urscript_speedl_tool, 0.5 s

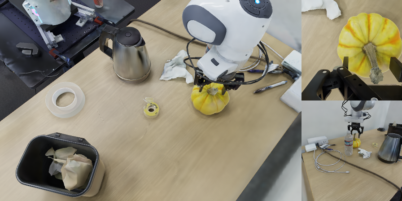R 197 650 364, -1 100 1, 99 1 -15, 68. Camera 743, 0 89 45, 100 0 0

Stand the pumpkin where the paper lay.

speedl(in_tool([0.000, 0.001, -0.001, 0.00, 0.00, 0.00]), a=5)
rq_move(255)
